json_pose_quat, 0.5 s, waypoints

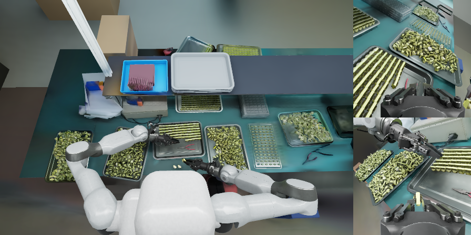R 271 -116 138, 33 80 -51, 64 -58 -50, 18. L 405 -73 144, -1 -85 -52, -86 -25 44, 15. Camera 67 -36 1339, 40 -2 -92, -2 -100 2
{"right": {"position": [0.271, -0.116, 0.138], "rotation": [0.389, -0.834, -0.239, -0.310], "gripper": 0.018}, "left": {"position": [0.405, -0.073, 0.144], "rotation": [0.427, 0.756, -0.436, 0.237], "gripper": 0.015}}

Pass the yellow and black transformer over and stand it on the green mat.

{"right": {"position": [0.255, -0.125, 0.057], "rotation": [0.111, -0.876, -0.406, -0.236], "gripper": 0.011}, "left": {"position": [0.445, -0.109, 0.069], "rotation": [0.146, 0.726, -0.653, 0.162], "gripper": 0.016}}
